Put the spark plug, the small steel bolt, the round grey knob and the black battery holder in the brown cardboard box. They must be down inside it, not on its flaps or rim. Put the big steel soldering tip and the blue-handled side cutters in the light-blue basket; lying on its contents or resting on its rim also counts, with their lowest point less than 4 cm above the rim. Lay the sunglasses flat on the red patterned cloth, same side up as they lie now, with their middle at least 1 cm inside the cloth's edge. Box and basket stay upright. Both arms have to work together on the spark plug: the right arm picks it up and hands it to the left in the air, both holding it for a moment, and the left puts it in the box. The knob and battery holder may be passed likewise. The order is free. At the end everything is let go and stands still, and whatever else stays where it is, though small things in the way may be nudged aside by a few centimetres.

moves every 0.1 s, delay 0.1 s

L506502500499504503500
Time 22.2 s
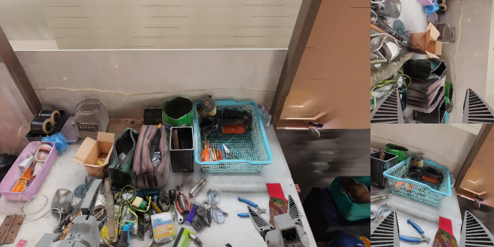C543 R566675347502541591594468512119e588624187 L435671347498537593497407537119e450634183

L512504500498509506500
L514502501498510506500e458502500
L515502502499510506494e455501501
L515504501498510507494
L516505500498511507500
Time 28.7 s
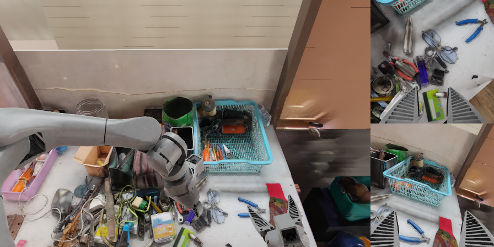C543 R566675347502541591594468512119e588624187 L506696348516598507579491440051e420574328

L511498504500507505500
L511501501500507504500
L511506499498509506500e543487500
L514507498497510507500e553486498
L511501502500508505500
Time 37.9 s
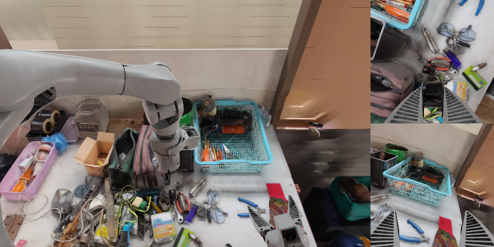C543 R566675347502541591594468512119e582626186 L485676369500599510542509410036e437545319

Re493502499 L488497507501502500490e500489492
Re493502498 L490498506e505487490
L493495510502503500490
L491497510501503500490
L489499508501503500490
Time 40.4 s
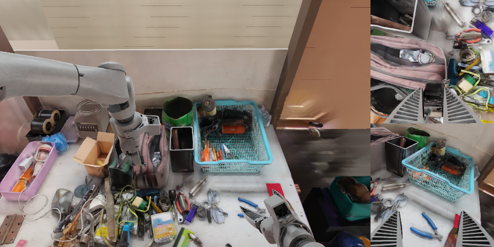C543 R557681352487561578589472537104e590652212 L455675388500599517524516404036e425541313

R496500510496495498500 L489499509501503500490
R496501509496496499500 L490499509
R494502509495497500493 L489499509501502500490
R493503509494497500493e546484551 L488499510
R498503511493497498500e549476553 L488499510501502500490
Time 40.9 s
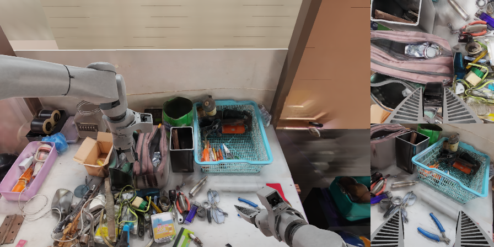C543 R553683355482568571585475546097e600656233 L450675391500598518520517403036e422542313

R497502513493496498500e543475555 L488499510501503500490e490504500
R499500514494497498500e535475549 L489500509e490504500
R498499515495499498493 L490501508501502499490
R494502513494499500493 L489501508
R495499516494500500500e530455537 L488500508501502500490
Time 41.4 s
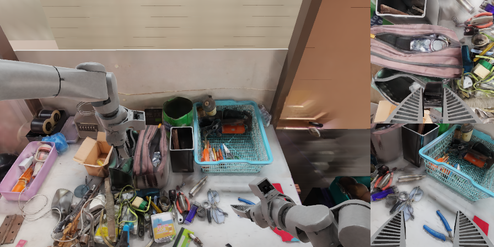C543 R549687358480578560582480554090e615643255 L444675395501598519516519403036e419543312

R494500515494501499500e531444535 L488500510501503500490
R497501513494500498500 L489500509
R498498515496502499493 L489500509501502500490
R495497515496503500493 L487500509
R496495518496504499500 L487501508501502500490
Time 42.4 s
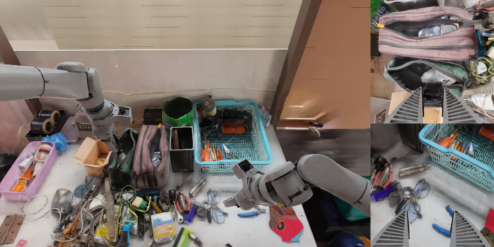C543 R543695362486591538586492551077e620624287 L432674404502597522507522403036e415546313

R491487523499506501500 L487501508501502500490
R492483526500506500500 L488501508
R491482526500505500495 L488501508500502501490
R489482527501505501495 L487501508500503501490
R488489521499505501500 L486502508501503500490
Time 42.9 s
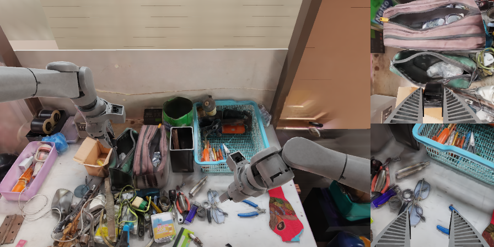C543 R540695366491594532590494543072e618611299 L426674408502597524503524403036e413548313

R489495515497505500500 L486502508
R489494516497504500500 L488502507500502500490
R489495515497504500494 L488502507500503501490
R490500511496504499494 L486502507
R489500511496505499500 L486501508501502500490
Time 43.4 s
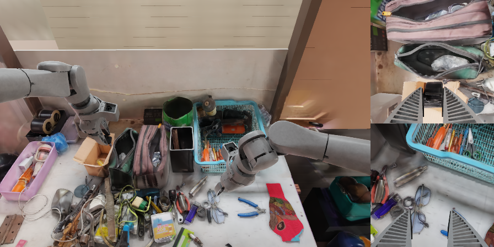C543 R537696370495597524594497535066e612603309 L420674411503597525500525403036e412550314

R489499512496505500500 L486501508501503500490
R490500511496504500500 L487502507
R491504508496504500495e484484518 L487502507500502501490
R491505508495504499495e482482519 L486502507500502501490
R488500513496505500500 L486502507501502500490
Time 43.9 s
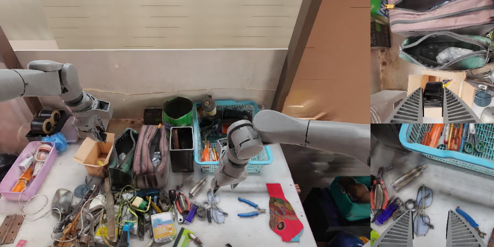C543 R534698373498599515596498527061e605597318 L414674415504596526496526404036e411553315

R489504511496505500500 L486503507501503500490
R491507507495504499500e481487516 L487503507
R493510504496502499500e483485514 L489506506
R492505510500501500500 L491508505500502501490
R493507507499502500500 L493508504
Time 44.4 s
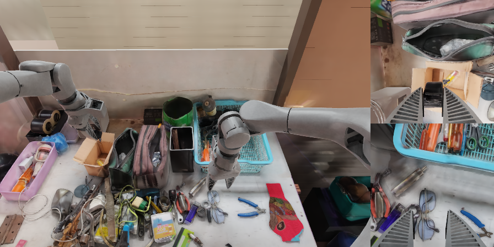C543 R531701376500600508598499521061e597592324 L409676419504596527493527404036e410557317

R494510503 L494508504
R495511501498501500500e489488507 L494507505500501500490
R496510501e488484507 L495507504
R494501509 L495506503500502501490
R495502506500501501500 L496505502
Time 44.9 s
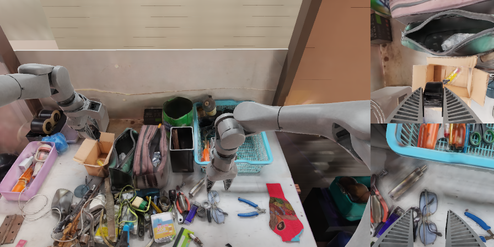C543 R530705376500600505598499518061e593590327 L406679421504596528491528404036e410560319

R497504503 L498505501e496505501
R497506500e493492504 L499506501e496505500
R497507499e492490504 L497508498
R495502505 L497508499
R496503504 L497506501
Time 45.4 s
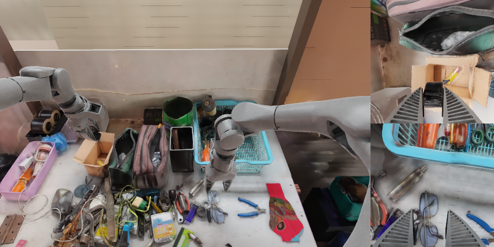C543 R529708377500600504599500517061e591588328 L406681421505596527490528404036e410562320

R497505503 L498506501
R498506502 L499505501
R499506502 L499505501
R499506502 L499506501
R499507502e495497503 L499506502
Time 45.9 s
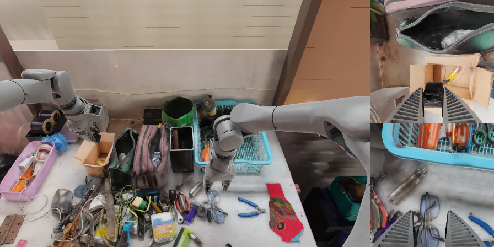C543 R529709377499600504599500517061e590588328 L406683422504596527490528404036e410564320

R499507502e494497503 L499506502
R497502505 L500504501
R497500504
R498500503
R498500502
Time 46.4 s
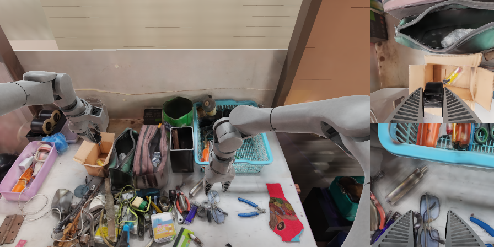C543 R529711377499600504599500517061e589588329 L406685422504596527490528404036e410565321

R498500502
R499500502
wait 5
L500506500
L500512500
L499515500
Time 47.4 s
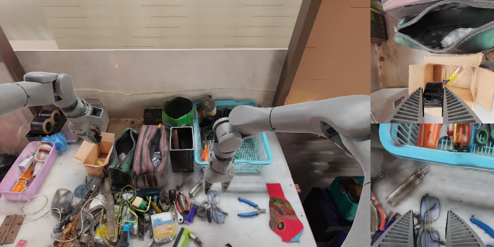C543 R529711377499600505598500517061e589588329 L406687422504596528490528404036e410566322

L499516500
L500510499
L500510499
L500513500
L500516500
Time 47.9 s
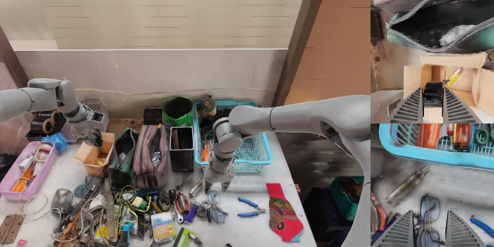C543 R529711378499600505598500517061e589588329 L406693423504596528490528405036e411570323

L500516499
L500514499
R499504501 L500514500
R499507502 L500515500
R499510502500500499500 L500517499
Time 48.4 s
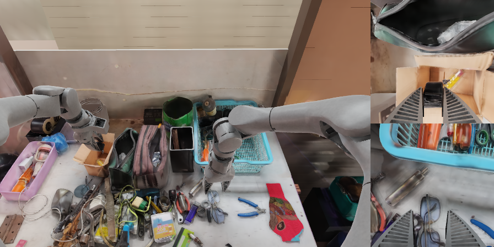C543 R529712378499600505598500517061e589588329 L406700423504596528490528405036e412574325

R499511501 L500516499
R500510501 L500514500
R500508500 L500514500
R500508500 L500516499
R500509500 L501517499
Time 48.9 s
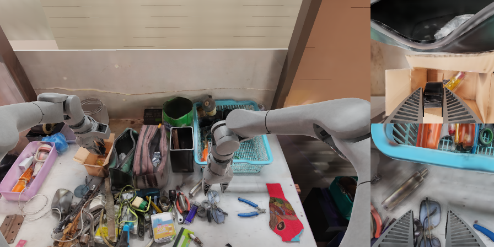C543 R528716379500600505598499517061e587591330 L405707423504596528490528405036e413579327

R500509500 L501516499
R500507499 L501512499
R500508499 L500512499
R500509499 L501514500
R500510499 L501515499
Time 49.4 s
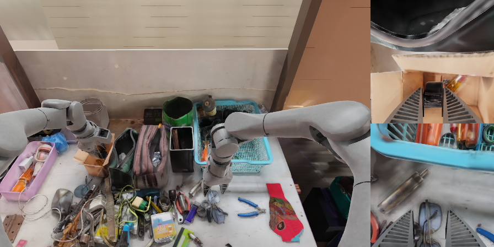C543 R528719380500600505598499517061e586593330 L405713424504596528490528405036e414584328

R500506499 L501509498e497506500
R500503499 L501503499e496502499
R500502499500499500472 L497503497499499500514
R500501499500499500472 L498503497499499500513
R500501498500500500488 L498501498500499500511
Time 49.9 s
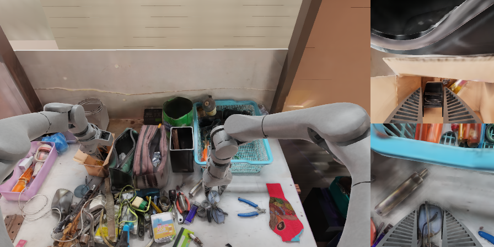C543 R528721380500600506598499518030e586594331 L406715424504596528490528405046e414586328

R500501497
R501501498
R501501498
R501501498
R501490497 L499488499
R501479497 L500477499
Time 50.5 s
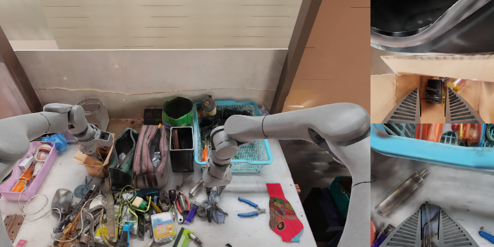C543 R528720379500600506598499518031e587592330 L406715423504596527490528404047e413584327

R500466497 L500462500
R499458497e509482494 L500454499
R498468499e506487496 L500462501
R500484499 L499474502
R500492498 L499483499
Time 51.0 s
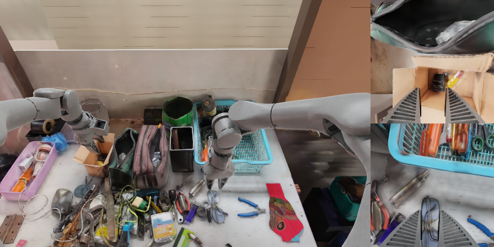C543 R528706379500600506598499518031e589586329 L406698422504596528490528404047e410573324

R500493497 L499484499
R500492497 L500484499
R500492497 L499485499
R500493497e497489500 L499487499
R499496498e496489501 L499487499
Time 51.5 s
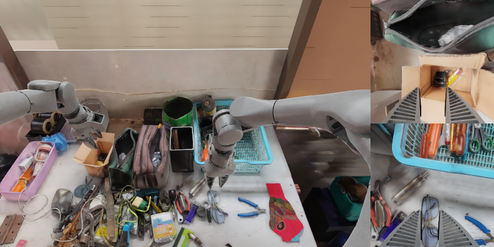C543 R529703378500600506598499518031e590584328 L406691422504596528491528404047e409569322

R497496500 L500487499
R498498500 L500487500
L499488499
L499489499
L500490499
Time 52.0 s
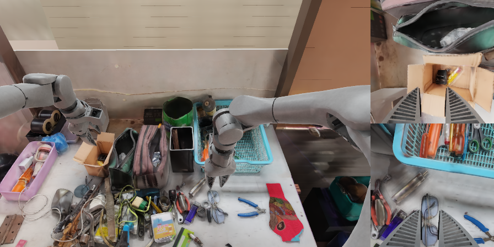C543 R529702378500600506598499518031e589582328 L405685422504596528491528404047e408565320

L500492499
L500493499
L499493499
Re497495501 L500494499
Re497495501 L500496499
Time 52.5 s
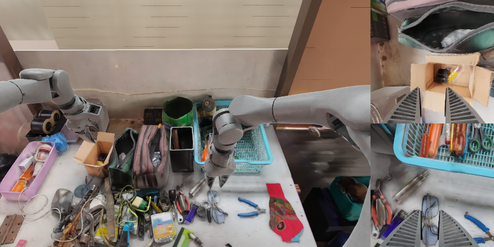C543 R529703378500600505598499518031e589581328 L405681422504596528490528405047e408563319

R499498502 L500497499
L500496499
L500495499
L500495499
L500495499e495500497
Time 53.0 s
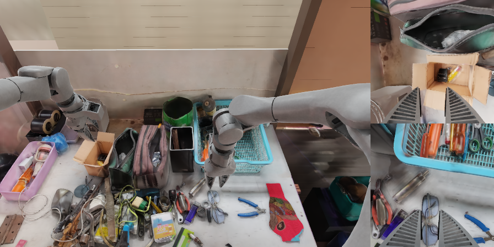C543 R528702378500600506598499518031e589581328 L405679422504596528490528405047e408562318

L500496499e495500497
L499498497
L499498497
L500495499
L500495499
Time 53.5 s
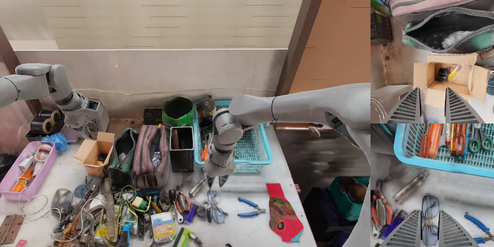C543 R528702378500600506598499518031e589580328 L405677421504596528491528404047e407562317

L500497500
hold
hold
hold
R500503499500500500514
R500505499500500500514
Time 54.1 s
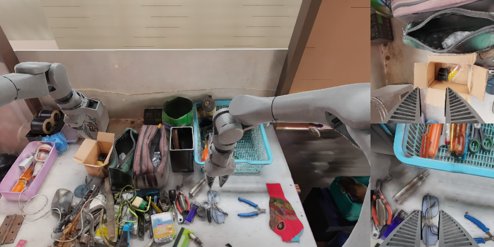C543 R528702378500600506598499518037e588581328 L405676421504596528491528404047e407561317

R500506500500500500508
R500507501
R501507502
R501507501
R501508501
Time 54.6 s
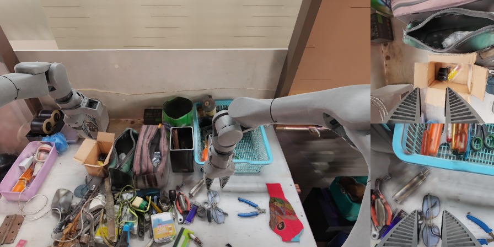C543 R528705378500600505598499518044e588582329 L405676421504596528490528404047e407561317

R501508501
R501507502
R501506502
R501506502500500499513
R502507502500500499513
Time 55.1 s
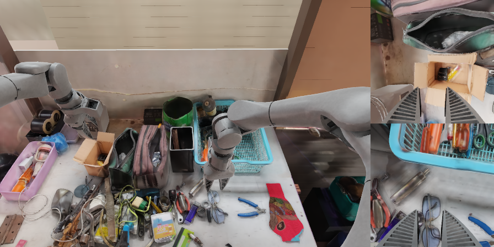C543 R528707378500600505598499518049e588583329 L405676421504596528490528404047e407561317

R501508500500500500508
R501508500
R502507501
R502507501
R501507502
